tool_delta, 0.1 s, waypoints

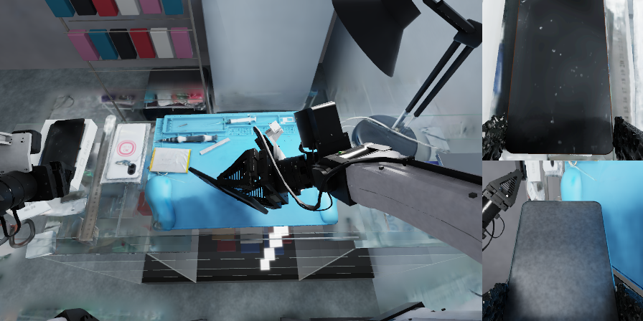R -20 466 201, -90 44 -2, 44 90 -3, 74. L -403 510 255, -5 75 65, 100 0 8, 73. Camera 572, -1 87 49, 100 1 0

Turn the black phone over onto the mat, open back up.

R503457485517506538485 L501492502503500500490
